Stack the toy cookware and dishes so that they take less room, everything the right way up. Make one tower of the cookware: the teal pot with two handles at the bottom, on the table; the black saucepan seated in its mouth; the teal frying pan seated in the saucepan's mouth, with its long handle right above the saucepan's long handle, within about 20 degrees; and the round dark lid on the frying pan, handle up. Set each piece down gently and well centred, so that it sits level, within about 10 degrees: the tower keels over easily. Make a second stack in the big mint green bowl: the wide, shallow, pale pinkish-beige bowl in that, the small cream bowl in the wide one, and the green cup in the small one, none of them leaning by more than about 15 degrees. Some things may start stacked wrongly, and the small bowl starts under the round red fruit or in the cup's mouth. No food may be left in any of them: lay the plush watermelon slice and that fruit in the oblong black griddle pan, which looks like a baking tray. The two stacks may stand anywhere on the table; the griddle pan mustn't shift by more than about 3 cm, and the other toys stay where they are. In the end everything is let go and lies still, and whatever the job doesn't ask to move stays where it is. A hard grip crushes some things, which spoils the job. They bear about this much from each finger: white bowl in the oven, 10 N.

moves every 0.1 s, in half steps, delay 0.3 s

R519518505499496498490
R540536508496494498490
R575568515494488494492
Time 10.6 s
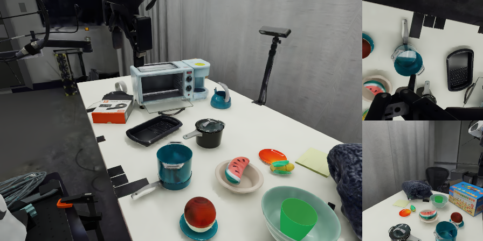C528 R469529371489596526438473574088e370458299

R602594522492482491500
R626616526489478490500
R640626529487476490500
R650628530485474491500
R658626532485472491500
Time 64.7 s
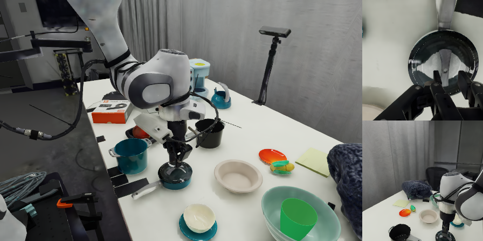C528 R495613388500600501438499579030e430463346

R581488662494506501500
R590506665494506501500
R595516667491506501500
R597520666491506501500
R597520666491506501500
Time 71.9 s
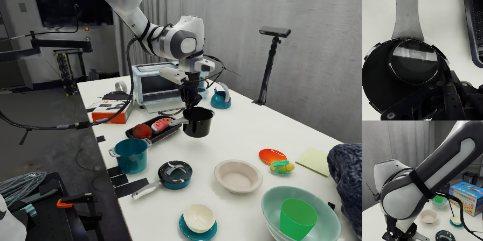C528 R505597446498600499446500584004e435478366

R346444398496518498496
R363462406497518495496
R379476417499516494496
R408490434499512494496
R432498450501508494496
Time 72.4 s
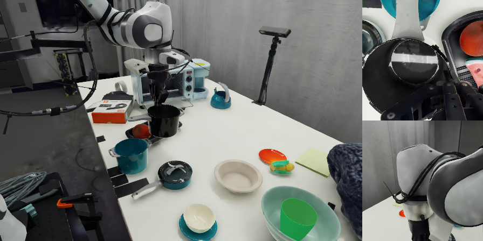C528 R475588431494600495453502588004e419461352

R464494468501506494496
R485490483501506494496
R499484494501506494496
R504482500501506494496
R506482501501506494496
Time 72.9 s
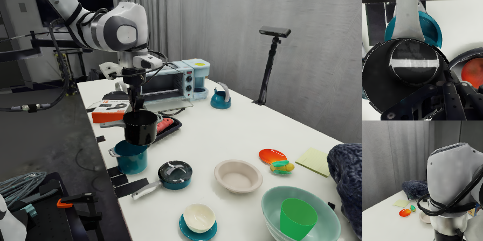C528 R459589420494600494457503590004e411455342

R506484501501504494496
R504486502
R501490502
R500494500
hold
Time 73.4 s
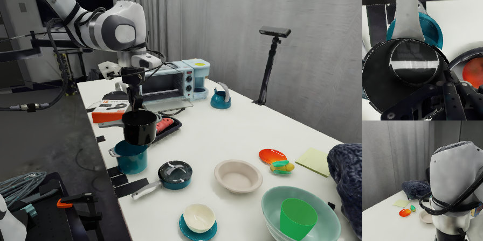C528 R459588420495600495458503591004e410455341

hold
hold
hold
hold
R479508489
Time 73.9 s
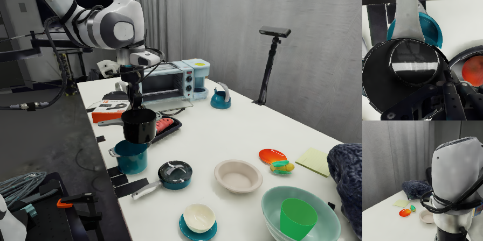C528 R459587420497600495459503591004e409454339

R462512481
R455512476
R459514478
R467516480
R478512488
R487516494
R494518499
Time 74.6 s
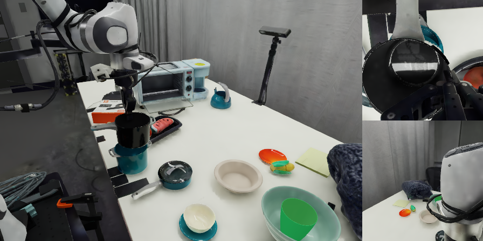C528 R453590417496600494459504591004e408454338

R497518502
R498516504
R499516506
R501514506500502500496
R502514508500504500496
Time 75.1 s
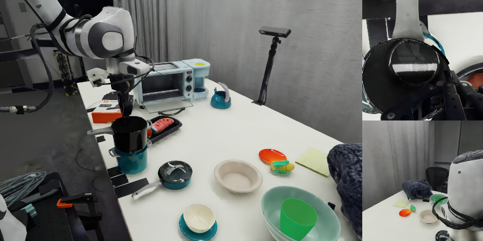C528 R451592415497600495459503591004e407453338

R502514508
R502512508
R501512506
R501512506498504501496
R502512508
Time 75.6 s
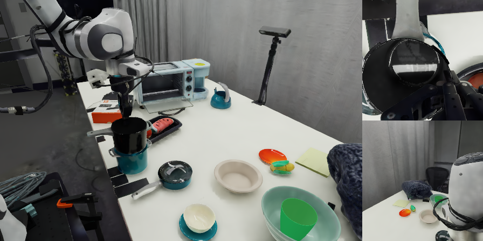C528 R451593415497600495460503592004e408453338

R504512507498506501496
R505508509
R505504509500506500496
R506502510
R505500509
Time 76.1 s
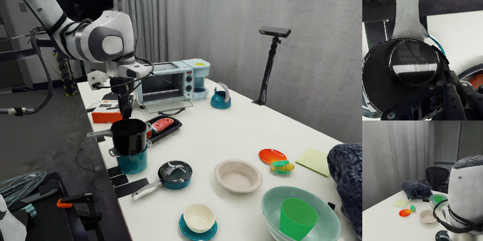C528 R451595415497600495462503592004e408454339

R505500509
R507500507500504500496
R507500507
R506500506500504500496
R505502504498504501496
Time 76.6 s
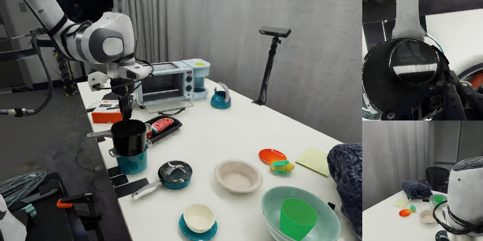C528 R451595415497600495464503593004e409454340

R504502502498504501496
R503502501498504501496
hold
hold
R498502497498504501496
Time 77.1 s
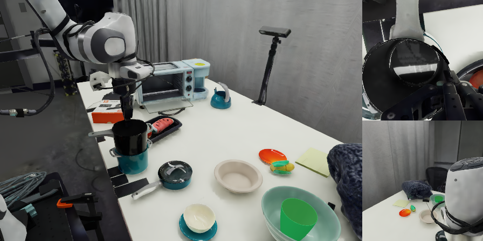C528 R452596417497600495466503594004e409454341

R498502497
R498502497
R498502497
R498502497
R498502497
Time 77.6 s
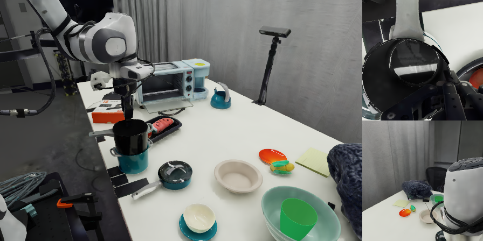C528 R453596417497600495468503595004e409455341

R498502497
hold
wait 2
R499498498501500502520
R499498498501500502520
R500498500501500502519
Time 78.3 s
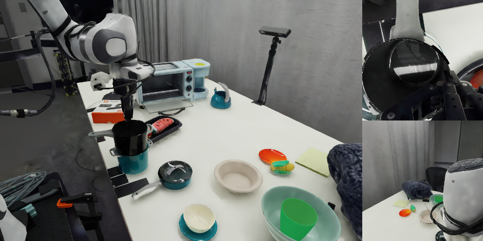C528 R453596417496600495468504595004e410455342

R498498501503500501509
hold
hold
hold
hold
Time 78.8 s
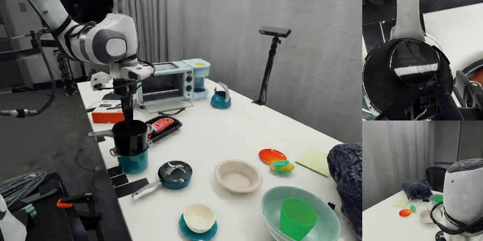C528 R453596416496600495469504595024e410455341

hold
hold
hold
hold
hold
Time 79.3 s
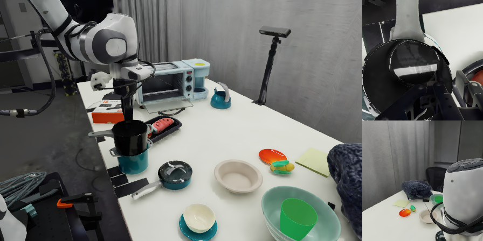C528 R452596416496600495469504595024e410455341

hold
hold
hold
hold
hold
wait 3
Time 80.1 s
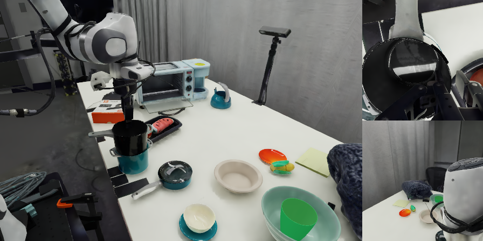C528 R453596417496600496469503595024e409455341

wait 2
R501474502
R502448503
R506402501500496500500
R506366499498492501500
R522336486498488501500
